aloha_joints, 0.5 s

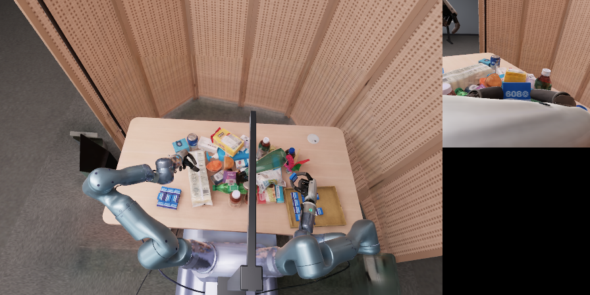R joints 18 -82 11 -125 -46 98 18, 378 -276 267, 64 77 -7, 77 -63 12, 32, tips -26 94 111, -45 125 133, -46 75 91, -54 66 72, -70 68 55. L joints -58 -42 -36 -116 -64 43 59, 391 183 291, -8 -76 -64, 80 33 -50, 51, tips -3 88 124, 12 133 140, 18 75 88, 38 80 89, 57 85 83. Camera -96 35 1308, 51 3 -86, 7 -100 1
[-1.021, -0.732, -0.625, -2.022, -1.116, 0.754, 1.024, 0.51, -0.003, 0.088, 0.124, 0.012, 0.133, 0.140, 0.018, 0.075, 0.088, 0.038, 0.080, 0.089, 0.057, 0.085, 0.083, 0.322, -1.438, 0.191, -2.186, -0.803, 1.705, 0.306, 0.32, -0.026, 0.094, 0.111, -0.045, 0.125, 0.133, -0.046, 0.075, 0.091, -0.054, 0.066, 0.072, -0.070, 0.068, 0.055]

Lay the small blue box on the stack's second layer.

[-1.141, -0.875, -0.729, -1.795, -1.648, 0.753, 1.066, 0.58, -0.003, 0.089, 0.124, 0.012, 0.132, 0.140, 0.018, 0.075, 0.088, 0.038, 0.080, 0.089, 0.057, 0.085, 0.083, 0.447, -1.553, 0.108, -1.723, -1.342, 1.483, 0.858, 0.11, -0.026, 0.094, 0.111, -0.045, 0.125, 0.133, -0.046, 0.075, 0.091, -0.054, 0.066, 0.071, -0.070, 0.068, 0.055]
